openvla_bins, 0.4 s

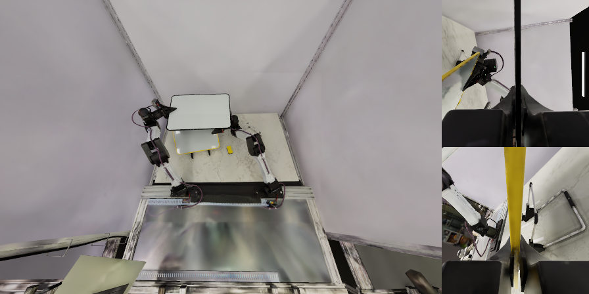R -63 -121 1007, -98 14 -11, -12 -9 99, 4. L -322 -264 858, 78 -59 23, -3 -40 -92, 4. Camera 949, -2 -50 -86

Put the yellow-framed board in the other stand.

129 136 140 127 128 128 0 128 128 128 128 128 128 0
